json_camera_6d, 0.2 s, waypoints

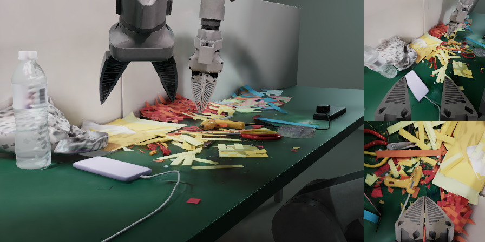R 57 -39 1258, -10 96 26, -99 -13 7, 0. L -82 -46 766, -12 64 76, 98 -3 19, 119. Camera 239, 0 -98 -18
{"right": {"position": [0.057, -0.039, 1.258], "rotation": [-0.104, 0.246, -0.964, -0.989, -0.126, 0.075], "gripper": 0.000}, "left": {"position": [-0.082, -0.046, 0.766], "rotation": [-0.145, -0.769, 0.622, 0.981, -0.033, 0.189], "gripper": 0.119}}

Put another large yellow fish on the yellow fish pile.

{"right": {"position": [0.063, -0.035, 1.267], "rotation": [-0.102, 0.233, -0.967, -0.992, -0.092, 0.082], "gripper": 0.011}, "left": {"position": [-0.082, -0.046, 0.766], "rotation": [-0.146, -0.768, 0.623, 0.982, -0.034, 0.188], "gripper": 0.119}}
